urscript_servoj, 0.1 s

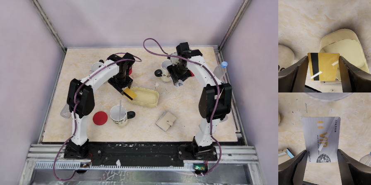R joints 12 108 94 -60 -4 -15, 380 -224 132, 24 13 -96, 46 -89 -1, 53. L joints -31 120 104 -73 -9 -80, 340 88 98, 9 12 -99, 76 -65 -1, 53. Camera -150 -35 966, 48 4 -88, 2 -100 -4
servoj([0.2032, 1.8847, 1.6402, -1.0530, -0.0710, -0.2656]) # right
rq_move(105) # right
servoj([-0.5482, 2.0920, 1.8179, -1.2781, -0.1556, -1.4026]) # left
rq_move(104) # left

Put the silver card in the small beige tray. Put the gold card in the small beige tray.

servoj([0.2940, 1.8579, 1.6089, -1.0735, -0.1130, -0.3520]) # right
rq_move(136) # right
servoj([-0.6451, 2.2681, 2.0711, -1.4280, -0.1650, -1.8404]) # left
rq_move(134) # left
